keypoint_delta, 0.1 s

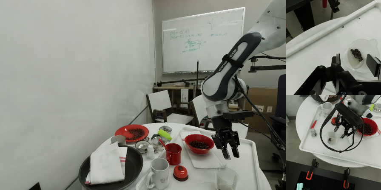R 344 402 491, 9 85 -52, -92 -13 -37, 47. Camera 546, -1 24 97, 100 6 0

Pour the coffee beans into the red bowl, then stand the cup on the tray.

R499508505498493484493498497
